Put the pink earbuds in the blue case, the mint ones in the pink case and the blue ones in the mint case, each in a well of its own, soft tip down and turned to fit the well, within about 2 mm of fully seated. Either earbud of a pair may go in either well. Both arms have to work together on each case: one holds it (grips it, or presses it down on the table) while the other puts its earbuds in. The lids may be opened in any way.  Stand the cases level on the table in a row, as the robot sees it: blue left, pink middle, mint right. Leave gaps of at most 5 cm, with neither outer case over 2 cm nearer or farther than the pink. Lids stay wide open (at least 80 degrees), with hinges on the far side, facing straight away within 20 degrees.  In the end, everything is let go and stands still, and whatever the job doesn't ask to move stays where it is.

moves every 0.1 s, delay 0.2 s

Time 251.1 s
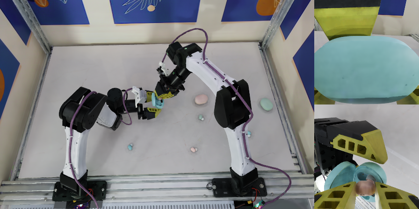C559 R499708382446580475576560525020 L501715380600503509509495401058

R500498501
hold
hold
hold
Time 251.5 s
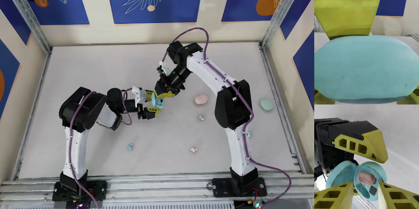C559 R499707383445580475576560525026 L501715380600503509509497400058

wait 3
R505490501
R511480502
R519473502500501500500
R524471500499501499500
R526480490494505494500
R522485480492508491500
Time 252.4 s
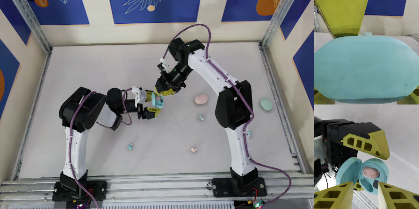C559 R502703384444580477576560526026 L501715380600503509509497400058

R516493469490512486500
R515501463488516482500
R514509459488519480500
R513513462489520479500
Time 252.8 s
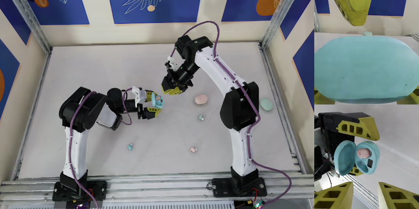C559 R507699379449583477582555515026 L501715380600503509509497400058

R515515466492522479500
R516515471494524480500
R519517471496525480500
R520517473497526480500
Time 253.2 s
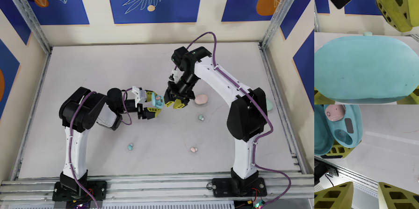C559 R511703365461588474592539494026 L501715380600503509509496400058

R521519474499526480500
R523520474500526481500
R525522474501527481500
R527522475502527481500
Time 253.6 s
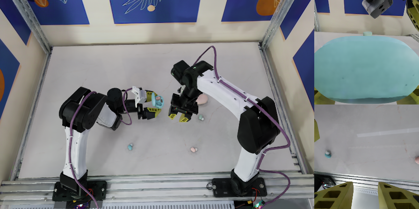C559 R517709353472593478594522473026 L501715380600503509509496401058

R519515487503521486500
R521516488504521486500
R524519487505522486500
R522517487503518487500
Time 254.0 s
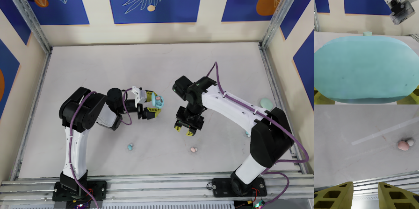C559 R522713345479596483588511454026 L501715380600503509509496401058

R523518486504519488500
R522519489506520488500
R523519488505517489500
R517519494504514491500
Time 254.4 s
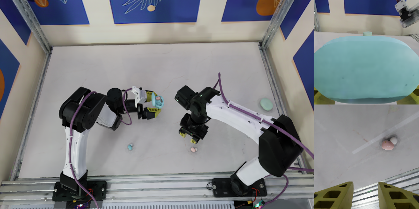C559 R529719338486598487580503441026 L501715380600503509509496401058

R511520501504511493500
R509522501503508493500
R507519501503506494500
R506516502503504495500
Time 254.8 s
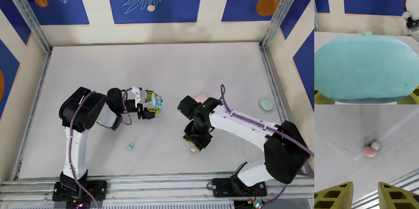C559 R532725335490599490574501433026 L501715380600503509509496401058

R506514502503503495500
R506514502502503495500
R506514502502502495500
R506514501501502494500
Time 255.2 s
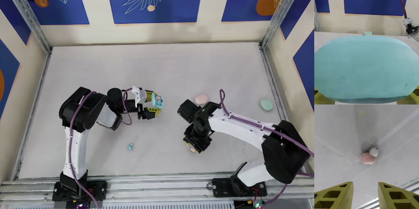C559 R532728335489599491573502431026 L501715380600503509509496401058

R507514501501502494500
R507512501501502494500
R508511500500502493500
R508509500500501493500
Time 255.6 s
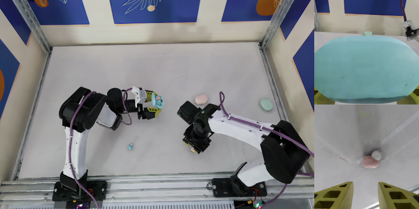C559 R532730335488599493572504431026 L501715380600503509509496401058

R508509499500501493500
R508508499500501493500
R509508499499501493500
R508507499499502494500
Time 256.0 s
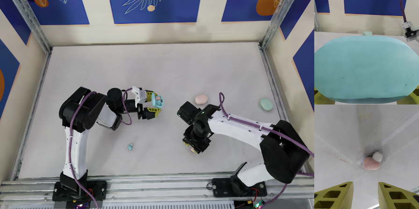C559 R532731336489599493572503431026 L501715380600503509509496401058

R507504499499501496500
R505502499
R503501498
R502500498
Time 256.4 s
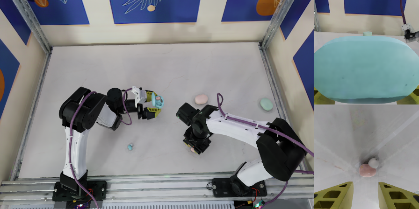C559 R533732336493600494572500430026 L501715380600503509509496401058

R502500498
R502500498
R501500498
R501500498
R501500498
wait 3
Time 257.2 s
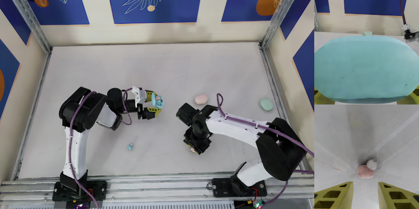C559 R534732335494600493572499430026 L501715380600503509509496401058

hold
R500504500500500500511
R499508500500499500511
R499510500500499500506
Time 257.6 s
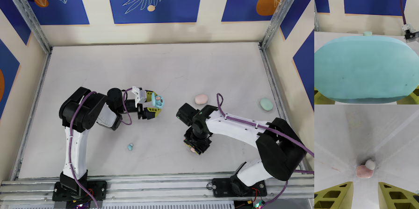C559 R534733335494600493572499430031 L501715380600503509509496401058

R497509502
R495507505503498503500
R493508507503498504500
R494510506503498503500
